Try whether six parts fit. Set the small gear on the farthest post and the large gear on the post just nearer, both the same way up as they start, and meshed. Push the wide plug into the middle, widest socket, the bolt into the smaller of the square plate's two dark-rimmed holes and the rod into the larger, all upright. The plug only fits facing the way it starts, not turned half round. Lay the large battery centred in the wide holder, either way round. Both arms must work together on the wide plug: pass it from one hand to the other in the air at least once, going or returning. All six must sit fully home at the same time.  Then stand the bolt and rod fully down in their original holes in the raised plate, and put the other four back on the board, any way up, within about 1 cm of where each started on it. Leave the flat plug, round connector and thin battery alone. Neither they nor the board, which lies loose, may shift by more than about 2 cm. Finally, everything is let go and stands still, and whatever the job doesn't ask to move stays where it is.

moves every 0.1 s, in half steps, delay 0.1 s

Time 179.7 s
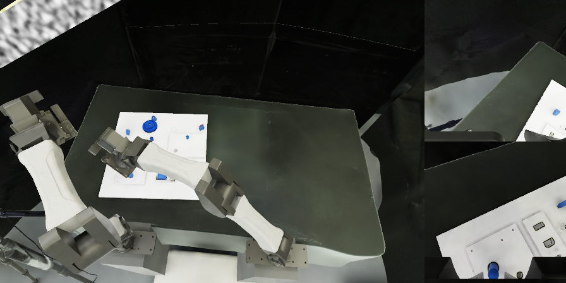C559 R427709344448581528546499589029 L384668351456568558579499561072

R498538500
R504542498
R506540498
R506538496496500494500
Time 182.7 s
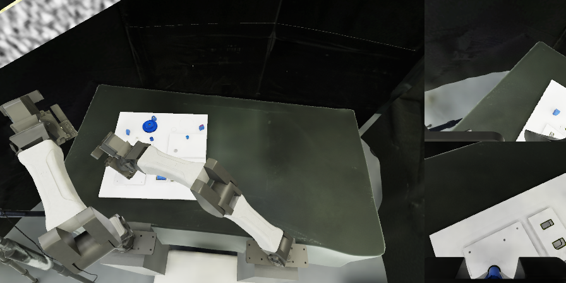C559 R427715344448581526545500589015 L384668351456568558579499561072

R500494500500500502487
R500494502500500502487
R500494502500502502487
R500482502
R498470500
R500442502
R500416502
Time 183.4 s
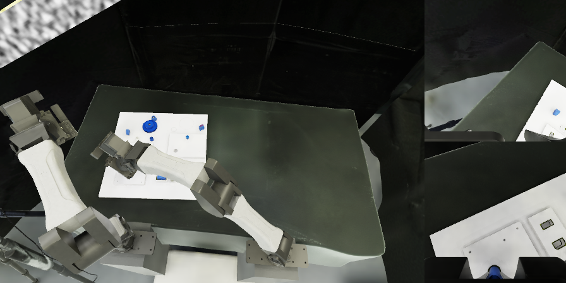C559 R427714344448581526545500589013 L384668351456568558579499561072

R532412522496508498490
R567428538487514493490
R610472557477522486490
R637500575471530484490
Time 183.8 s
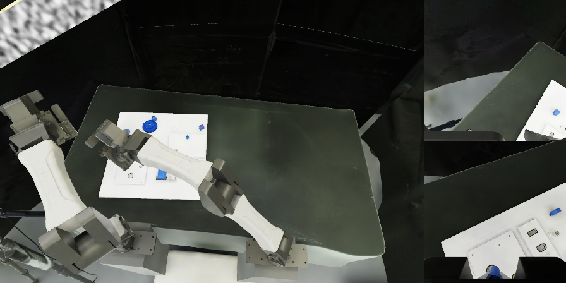C559 R428700348446579528547501588013 L384668351456568558579499561072

R644514576469532484490
R639520565469532484490
R616520548469526488490
R603518537471524490490
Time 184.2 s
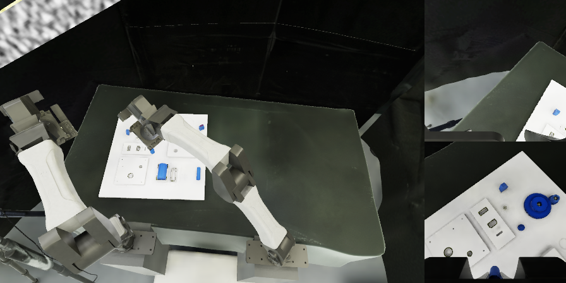C559 R450700365456585528563507577013 L384668351456568558579499561072

R584518522473518492490
R571520517475516492490
R549530509480510495490
R530540502486506497490
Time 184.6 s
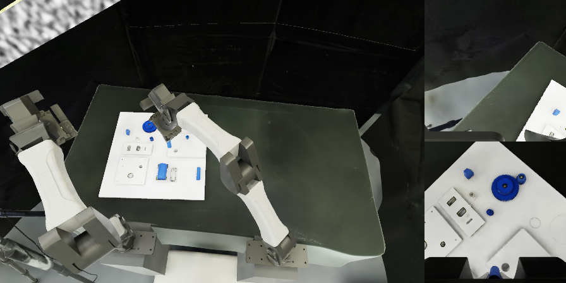C559 R463702372462589525571511570013 L384668351456568558579499561072

R516550497488504497490
R512554493490502497490
R504540500494500498490
R502534504
